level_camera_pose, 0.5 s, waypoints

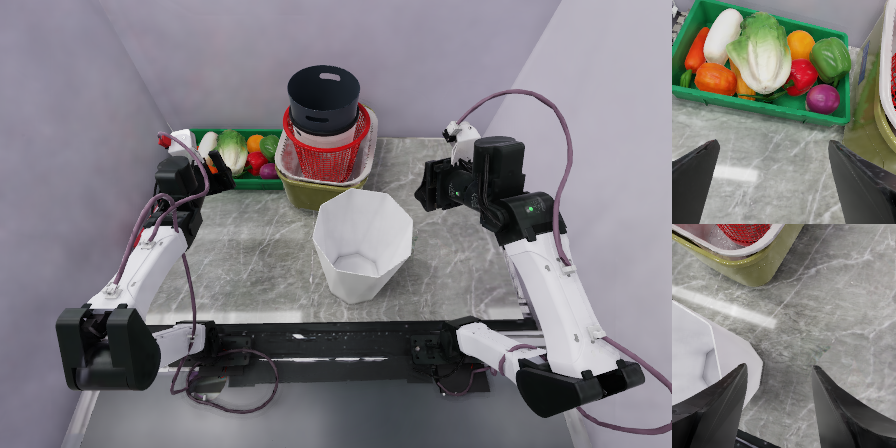R 216 535 411, -33 55 77, 94 8 34, 53. L -312 619 519, -10 30 95, 97 -17 16, 89. Camera 864, 2 86 51, 100 -2 0
R554634353467555577594508534053 L422655380490530595597483516089

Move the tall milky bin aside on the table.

R544633344456563564586507551050 L422651390496532594600495507089
